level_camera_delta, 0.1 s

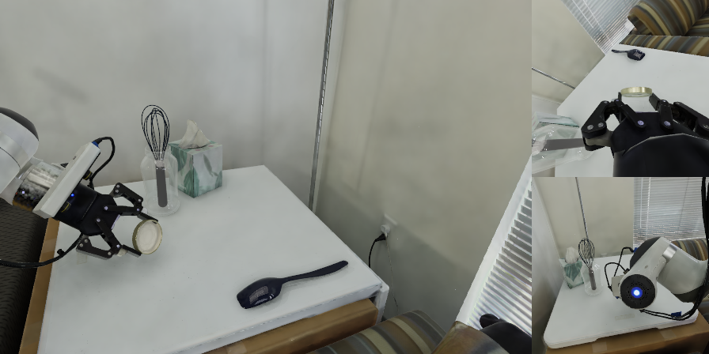R -209 403 525, 84 54 8, -25 50 -83, 65. Camera 477, 3 44 90, 100 -6 0

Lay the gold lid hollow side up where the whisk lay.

R522499481479492494460
